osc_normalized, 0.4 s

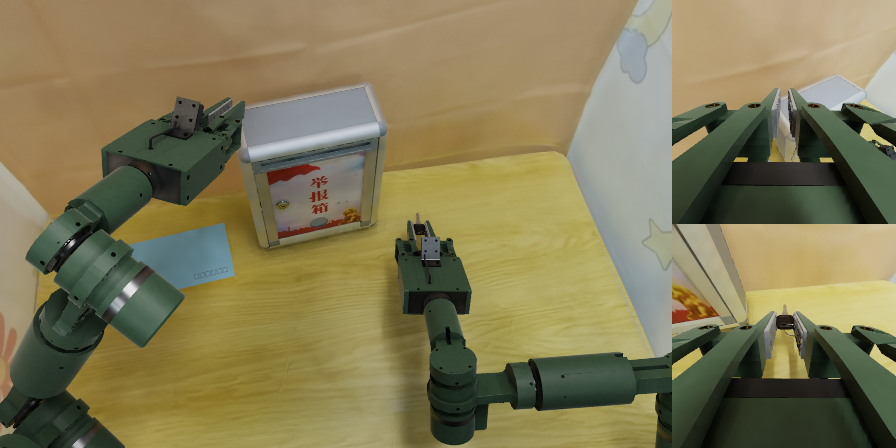R 547 -150 55, 83 -10 -55, -12 -99 0, 21. L 592 122 347, 79 -35 -50, -40 -91 0, 9. Camera 67 47 953, 49 -6 -87, -11 -99 0

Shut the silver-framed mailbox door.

[0.016, -0.055, -0.111, -0.001, -0.002, -0.021, 0.54, -0.007, 0.021, 0.057, 0.000, 0.000, 0.000, 0.79]
